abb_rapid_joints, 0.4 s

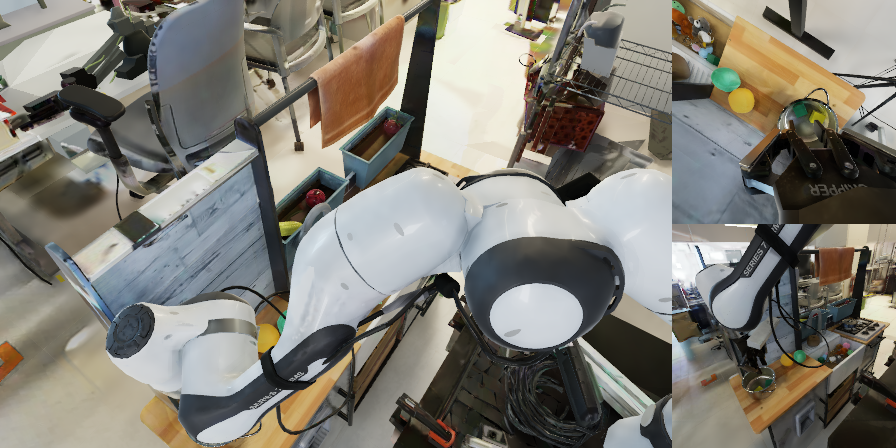R joints 17 63 18 -73 -32 124 12, 625 321 116, -2 -19 -98, -57 81 -15, 37. Camera 272 441 933, 41 -53 -74, -79 -61 0
MoveAbsJ [16.9,62.6,17.6,-73.2,-32.1,124.2,12.2], vmax, fine, tool0;
g_MoveTo 36.6;

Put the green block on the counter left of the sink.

MoveAbsJ [14.1,62.1,19.6,-76.1,-32.8,127.7,4.7], vmax, fine, tool0;
g_MoveTo 37.1;
